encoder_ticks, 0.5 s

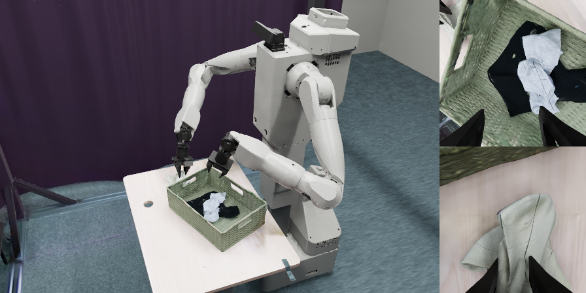R joints -58 -43 90 100 -17 -43 35, 527 -54 47, 16 30 -94, 99 0 17, 25. L joints 10 47 -25 -129 -39 6 86, 426 157 190, 23 -28 -93, -73 59 -35, 51. Camera 895 1494 1302, -28 -77 -56, -94 34 0
1385,1554,3068,3181,1855,1560,2448,25,2159,2582,1761,583,1601,2119,3032,51

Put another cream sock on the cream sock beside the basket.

1383,1553,3069,3179,1856,1569,2451,0,2159,2582,1761,583,1601,2119,3032,52
